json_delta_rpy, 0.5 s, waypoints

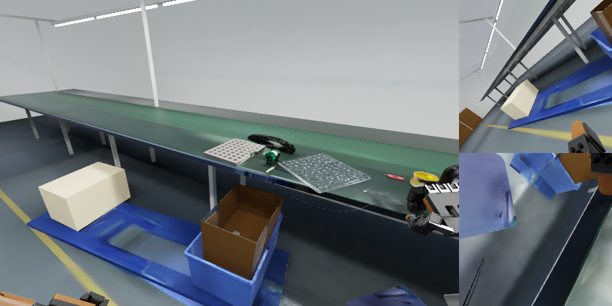R 687 -612 9, 55 6 -83, -68 61 -40, 35, tips -96 -78 145, -94 -112 147, -71 -130 145, -37 -90 43, -19 -109 34. L 571 502 -292, 88 28 -38, 27 -96 -7, 151, tips -94 46 167, -183 208 115, -159 231 111, -37 91 42, -18 109 35. Base. Camera 82 1 491, 92 1 -40, 1 -100 -1

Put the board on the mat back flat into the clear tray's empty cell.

{"right": {"position": {"x": 0.1, "y": -0.9, "z": -3.6}, "rotation": {"roll": -0.1, "pitch": -0.3, "yaw": 0.1}, "grip": 0.23, "thumb": {"thumb_x": 0.1, "thumb_y": 0.1, "thumb_z": 0.0}, "index": {"index_x": -0.6, "index_y": -0.7, "index_z": 0.2}, "middle": {"middle_x": -0.5, "middle_y": -0.6, "middle_z": 0.1}, "ring": {"ring_x": -0.2, "ring_y": -0.3, "ring_z": 0.0}, "little": {"little_x": 0.1, "little_y": -0.1, "little_z": 0.7}}, "left": {"thumb": {"thumb_x": 0.0, "thumb_y": 0.1, "thumb_z": 0.0}, "index": {"index_x": 0.3, "index_y": -0.2, "index_z": 0.4}, "middle": {"middle_x": 0.1, "middle_y": -0.1, "middle_z": 0.1}, "ring": {"ring_x": -0.3, "ring_y": 0.2, "ring_z": -0.5}, "little": {"little_x": -0.5, "little_y": 0.4, "little_z": -0.8}}}
